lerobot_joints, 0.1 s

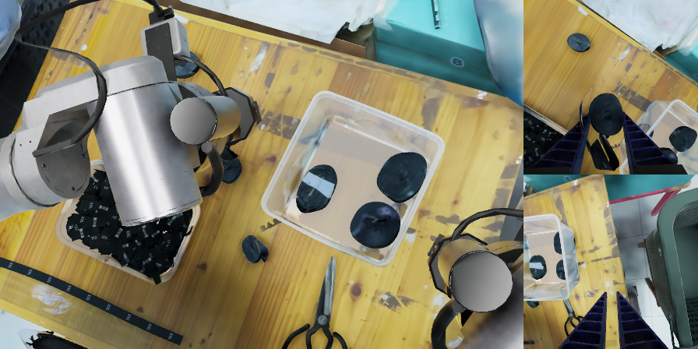R joints -40 -67 51 -132 -51 77 -8, 299 -199 129, 27 8 -96, -18 -98 -13, 15. L joints -37 28 -42 -111 18 105 -1, 375 127 104, 37 16 -92, 54 -84 7, 45. Camera 198 -147 854, 17 26 -95, 35 -92 -19
{"right_j1.pos": -39.6, "right_j2.pos": -67.2, "right_j3.pos": 50.8, "right_j4.pos": -131.8, "right_j5.pos": -51.3, "right_j6.pos": 76.9, "right_j7.pos": -8.4, "right_grip.pos": 15, "left_j1.pos": -37.1, "left_j2.pos": 27.5, "left_j3.pos": -42.5, "left_j4.pos": -110.9, "left_j5.pos": 18.0, "left_j6.pos": 104.9, "left_j7.pos": -0.7, "left_grip.pos": 43}

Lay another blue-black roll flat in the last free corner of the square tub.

{"right_j1.pos": -39.6, "right_j2.pos": -67.2, "right_j3.pos": 50.8, "right_j4.pos": -131.8, "right_j5.pos": -51.3, "right_j6.pos": 76.9, "right_j7.pos": -8.4, "right_grip.pos": 14, "left_j1.pos": -41.5, "left_j2.pos": 23.8, "left_j3.pos": -44.5, "left_j4.pos": -107.6, "left_j5.pos": 18.6, "left_j6.pos": 106.7, "left_j7.pos": -4.4, "left_grip.pos": 37}
